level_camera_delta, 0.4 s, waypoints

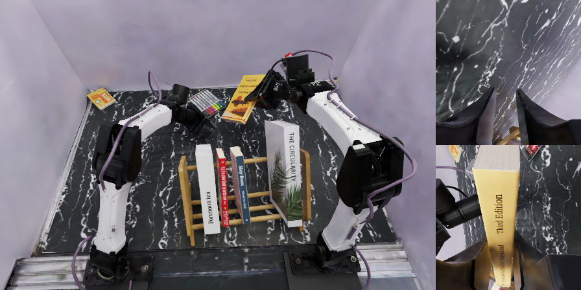R 99 603 584, -58 55 60, 66 75 -5, 19. L -41 772 592, 54 76 35, 60 -64 48, 23. Camera 830, -1 83 56, 100 2 0

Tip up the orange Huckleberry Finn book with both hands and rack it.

R480441443518502466486 L475403483511490497518
